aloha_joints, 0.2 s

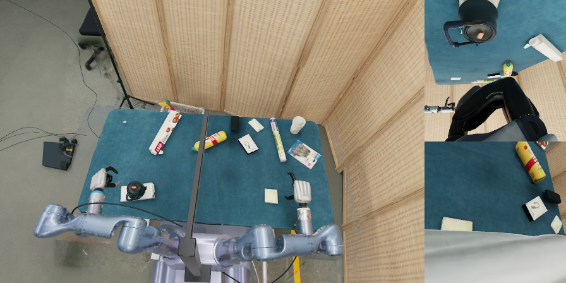R joints 6 -70 1 -83 -85 90 13, 345 -398 194, 42 64 -65, 84 -1 54, 104, tips -30 70 130, -37 163 128, -35 80 77, -48 80 63, -63 76 56. L joints -6 -47 -2 -113 67 71 -24, 292 442 217, 45 -69 -56, 87 48 12, 43, tips 14 95 112, 33 132 133, 34 76 83, 44 79 65, 61 78 58. Camera -150 -47 1398, 51 3 -86, 10 -100 2
[-0.102, -0.825, -0.039, -1.979, 1.163, 1.243, -0.427, 0.42, 0.014, 0.095, 0.112, 0.033, 0.132, 0.133, 0.034, 0.076, 0.083, 0.044, 0.079, 0.065, 0.061, 0.078, 0.058, 0.104, -1.225, 0.024, -1.449, -1.477, 1.572, 0.223, 1.00, -0.030, 0.070, 0.130, -0.037, 0.163, 0.128, -0.035, 0.080, 0.077, -0.048, 0.080, 0.063, -0.063, 0.076, 0.056]

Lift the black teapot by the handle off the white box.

[-0.104, -0.789, -0.032, -2.031, 1.083, 1.167, -0.498, 0.41, 0.014, 0.095, 0.112, 0.033, 0.132, 0.133, 0.034, 0.076, 0.083, 0.044, 0.079, 0.065, 0.061, 0.078, 0.058, 0.104, -1.225, 0.024, -1.449, -1.477, 1.572, 0.223, 1.00, -0.030, 0.070, 0.130, -0.037, 0.163, 0.128, -0.035, 0.080, 0.077, -0.048, 0.080, 0.063, -0.063, 0.076, 0.056]
